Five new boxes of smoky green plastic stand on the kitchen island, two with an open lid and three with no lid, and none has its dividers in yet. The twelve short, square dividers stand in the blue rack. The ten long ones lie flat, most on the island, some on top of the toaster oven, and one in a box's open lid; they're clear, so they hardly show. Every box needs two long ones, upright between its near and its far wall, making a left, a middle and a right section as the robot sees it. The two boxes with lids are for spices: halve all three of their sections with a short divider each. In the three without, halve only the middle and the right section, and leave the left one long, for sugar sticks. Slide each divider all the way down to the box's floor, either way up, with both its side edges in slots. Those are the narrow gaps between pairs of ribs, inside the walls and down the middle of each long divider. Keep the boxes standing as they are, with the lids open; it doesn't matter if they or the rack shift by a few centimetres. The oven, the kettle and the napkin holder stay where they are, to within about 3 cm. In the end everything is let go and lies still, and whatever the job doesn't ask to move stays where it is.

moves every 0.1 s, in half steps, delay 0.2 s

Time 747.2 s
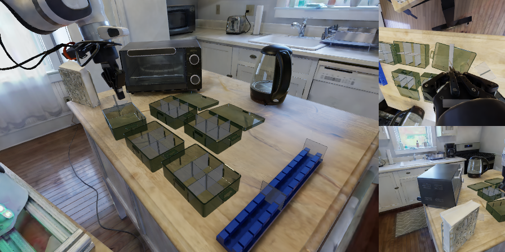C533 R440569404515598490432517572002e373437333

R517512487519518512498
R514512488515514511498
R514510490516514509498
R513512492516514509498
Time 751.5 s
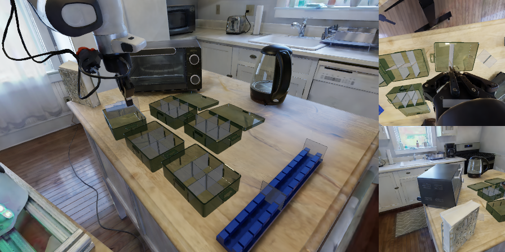C533 R446573401503600507448496585002e378436332

R498504499
hold
hold
R498504499
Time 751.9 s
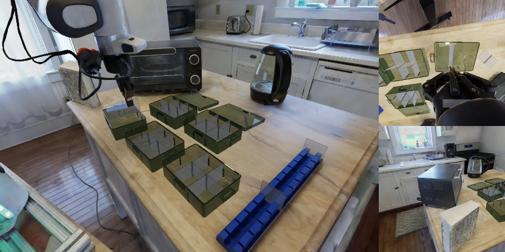C533 R446574401503600507447496585002e379436333

R498506499
R498508499
R499510497
R499512497
R497514497
R497514497
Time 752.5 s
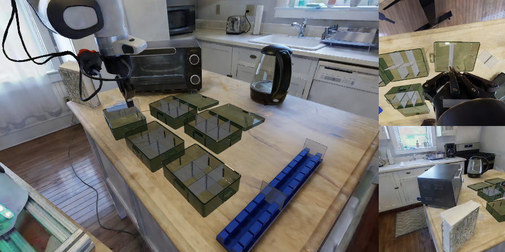C533 R446575401503600507447496585002e380436333

R495516496
R496512494
R496508494
R496504494
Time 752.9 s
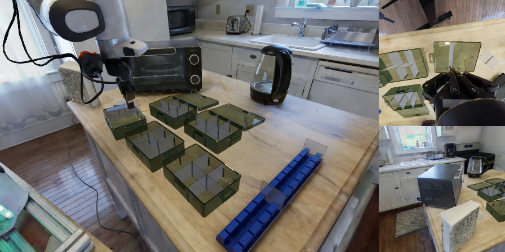C533 R446576402502600507447496585002e381437334

R496502494
R496502494
R496502494
R497502495
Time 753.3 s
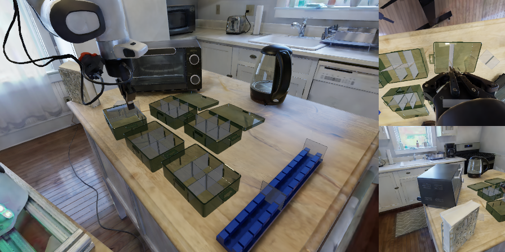C533 R446577402502600507447496585002e381437334

R497500495
hold
hold
hold
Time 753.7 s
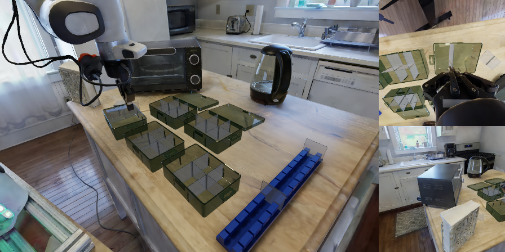C533 R446577401502600506448496585002e381437334

hold
hold
hold
hold
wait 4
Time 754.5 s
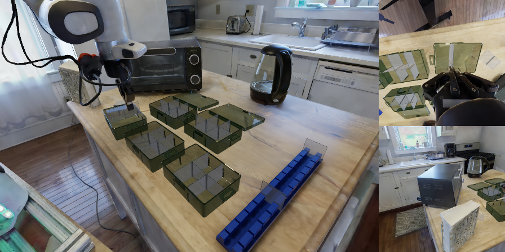C533 R446577401503600506448496585002e381437334

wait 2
R499504502499498502498
R501506503
R501506503
R501506503
R501506503
R501506503
R501506503
R501506503
R501504504
R503502505
R504500506
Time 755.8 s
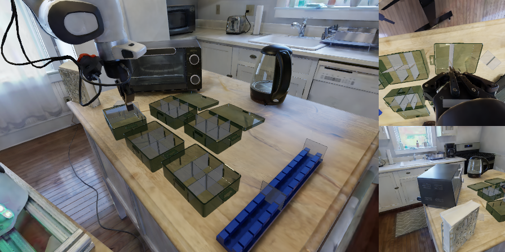C533 R446578400503600506447496585002e381437334

R504500506
R503498503
hold
hold
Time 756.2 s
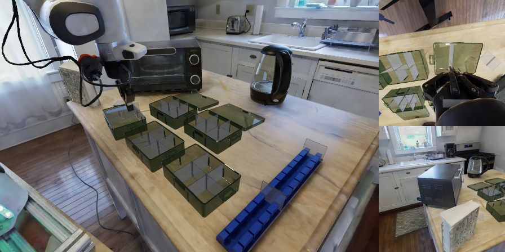C533 R446578401502600506447496585002e382437334

R501502498
R501504498
R501504498
hold
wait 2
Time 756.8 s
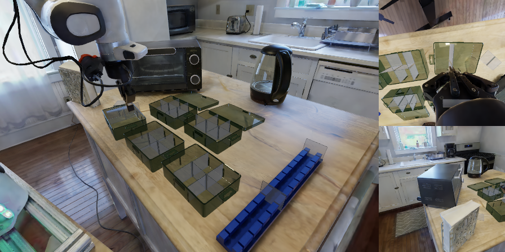C533 R446578401502600506447496585002e382437334

hold
R502502501
R502504501
R502504501
R500504500
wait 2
R500504500
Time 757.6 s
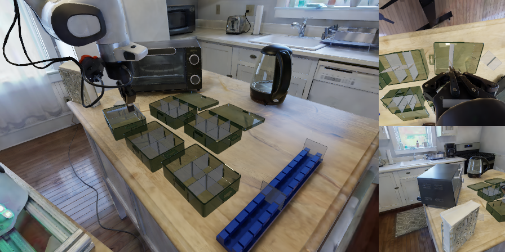C533 R446579401502600506447496585002e383437335

R500506500
R500506500
R498506499
R499506497
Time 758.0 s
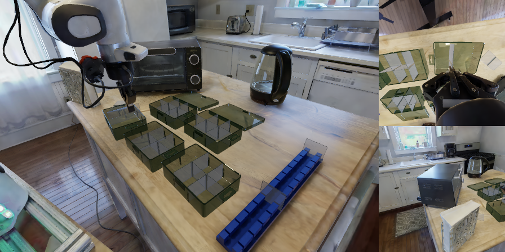C533 R446579401502600506447496585002e383437335

R499506497
R499506497
R499506497
R499506497
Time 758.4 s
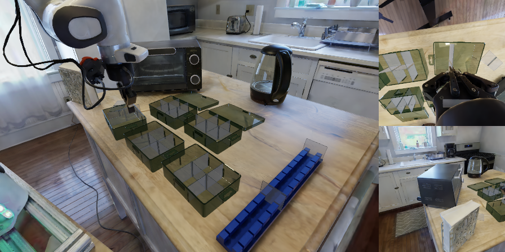C533 R446580401502600506447496585002e384437335

R499506497
R499504497
hold
hold
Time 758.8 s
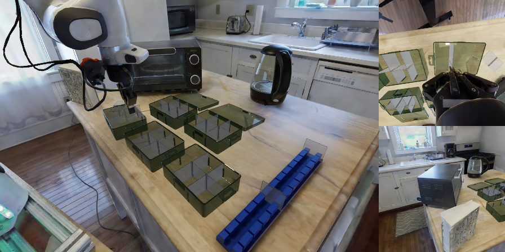C533 R446581401502600506447496584002e385437336

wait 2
R498504499
R498508499
R498514499
R497518497
R497520497
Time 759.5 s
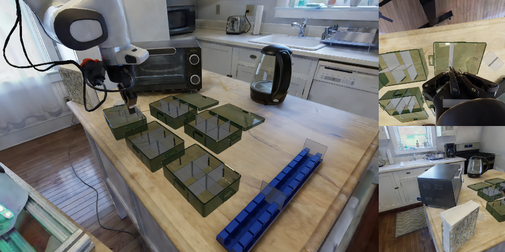C533 R447581401502600506446496584002e386437336

R497520497
R496518499
R496516499
R496514499
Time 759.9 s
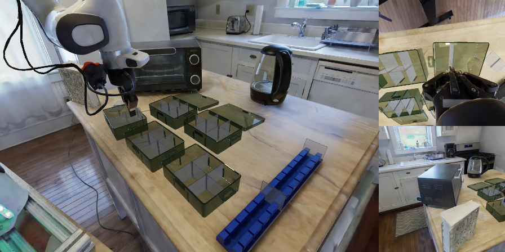C533 R447584401502600506446496584002e388438337

R496510499
R497506497500500500520
R497502497500500500520
R497502497500500500517
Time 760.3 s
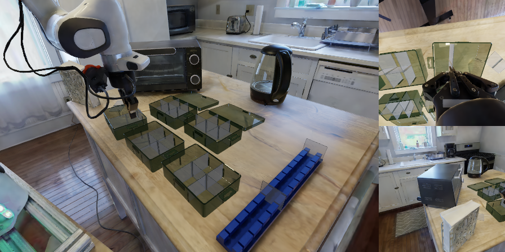C533 R446586401502600506446496584009e390438338

R499500497500500500508
hold
hold
hold
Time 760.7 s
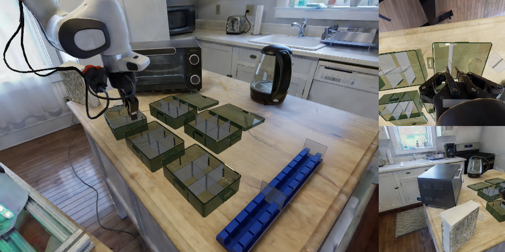C533 R446586401502600506446496584022e389438337

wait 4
R498488499
R498476499
R497448503
R494422506501498498500
R483414522501488496505
R473416539504478495505
R457436562505466491509
R448456576507458492506
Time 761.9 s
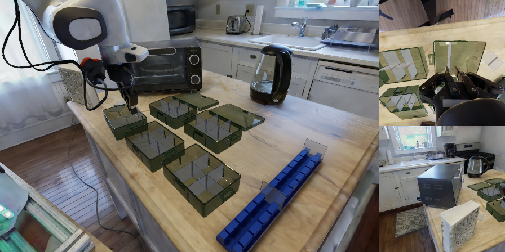C533 R447577403505600508443497582027e383437335

R444472583509454492509
R447480588511452491506
R452482590513452492509
R452484592513450492506
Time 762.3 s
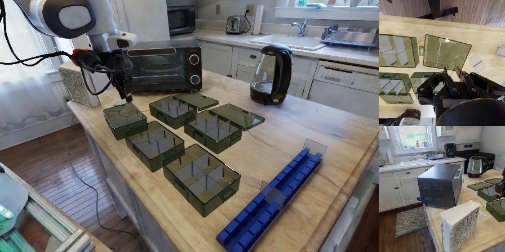C533 R439572414509599512426499567038e377437334

R452486596515450492509
R451488600516450495506
R453492600516452497510
R453492600516452497506
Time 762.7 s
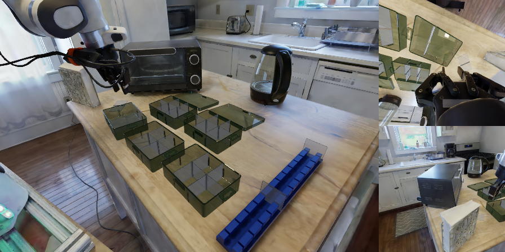C533 R433570426512597521411501546050e377437335

R467496578513466500500
R468498572510468501505
R472498567510470501505
R473496565510472501505
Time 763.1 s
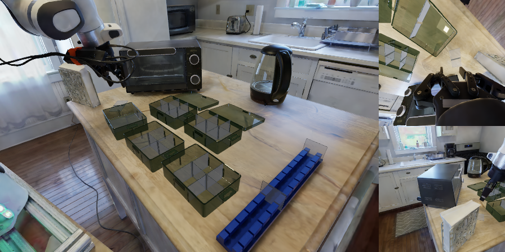C533 R427569436510595529404501527056e379437337

R475496557510478501500
R477496551508480502505
R479496546508482502505
R482496543508484502500
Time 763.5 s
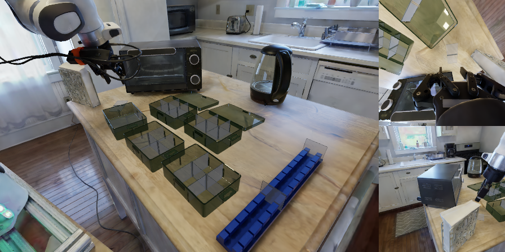C533 R424568442507594534401502516062e381438339

R483498541508486502500
R483498539505488504500
R483498539505488504500
R483498539505488504500
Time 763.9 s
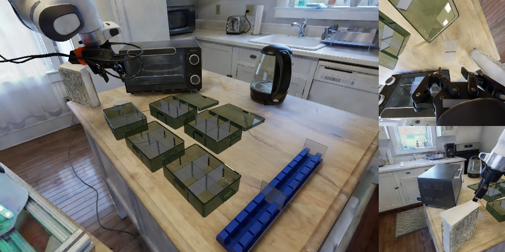C533 R422568445505593536400502509066e382438341

R485498533505490504500
R487498527505494504500
R490498524505496504500
R491498520
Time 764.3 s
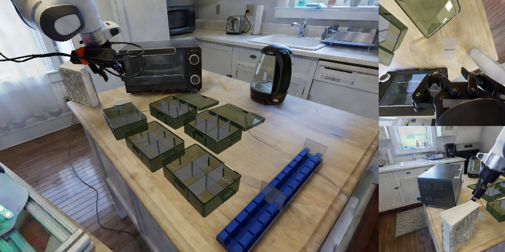C533 R421568448503593538400502505066e383438342

R491498520
R492498518
R494500517
R496500511
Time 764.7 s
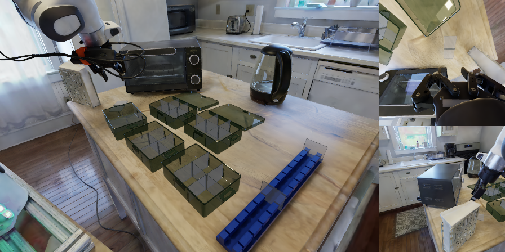C533 R420567449502592539400501504066e384438342

R500502506
hold
hold
R503498497
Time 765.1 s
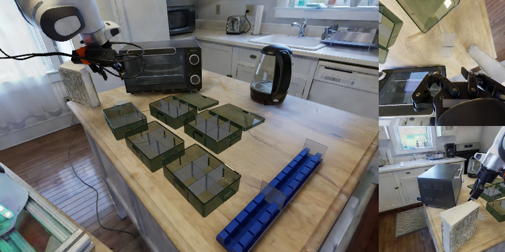C533 R420568451501592540400500503066e384439343

R503498497
hold
hold
hold
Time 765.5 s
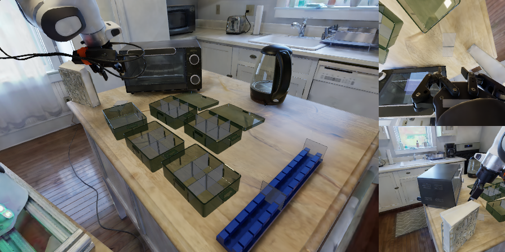C533 R420568450501592540400500503066e385439344

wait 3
R499508497
R499516496498498499500
R497532495
R497548495
R499560496
R499566496
R499568496
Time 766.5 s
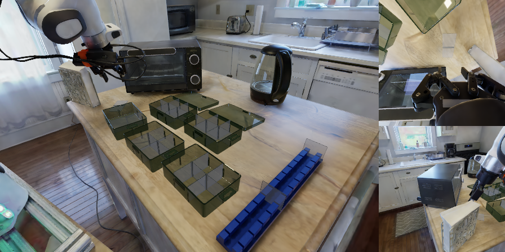C533 R420571450501592539400500503066e387440346

R499566497
R499566497
R499564497
R500562500
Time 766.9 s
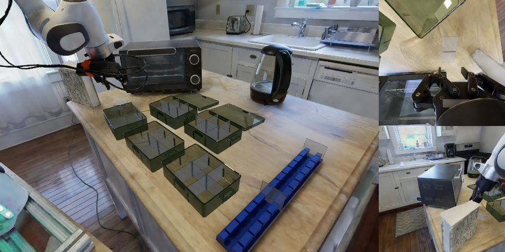C533 R420580450501592539400500504066e392442351

R499558502
R499546504
R498540506
R499532508
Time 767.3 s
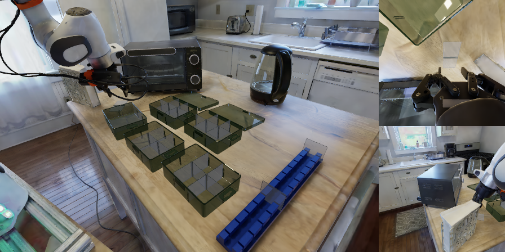C533 R420588449501592539400500504066e397445356

R499528508
R499526508
R499522508
R499522510
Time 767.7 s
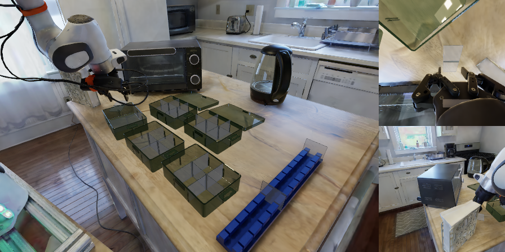C533 R420592449501592538400500504066e400448358

R499522510
R499522510
R499518508
R499512508
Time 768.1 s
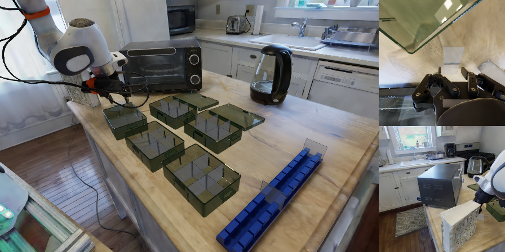C533 R420594449501592538400500504066e402449360

R499508508
R499506508
R499504508
R499504508
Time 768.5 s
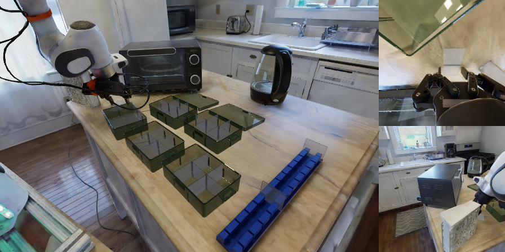C533 R420595449501592538400500504066e402450361

R498504506
R499504504
hold
R499500502502502501474
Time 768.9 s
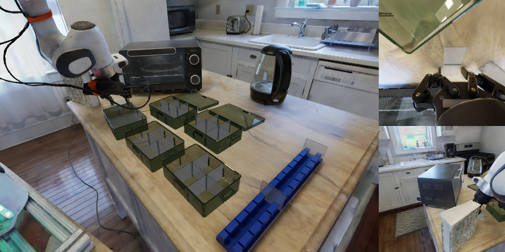C533 R420595450501592539400501501066e403450361

R500498500502502501474
R501500498499500502478
R500504494499500502487
R498504493499500502491
